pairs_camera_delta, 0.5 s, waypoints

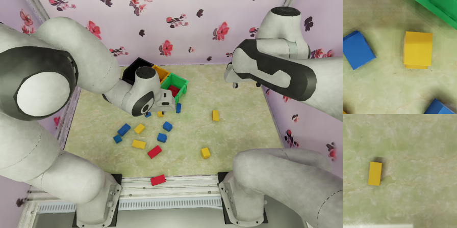R 296 -114 688, 3 52 85, 100 -6 0, 78. L -80 -7 859, 3 49 87, 100 -4 -1, 68. Camera 851, 0 -51 -86

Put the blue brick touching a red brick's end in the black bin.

L: position x=+25 y=+91 z=-48 rotation rx=-0.5 ry=+6.3 rz=+14.5 grip=-1
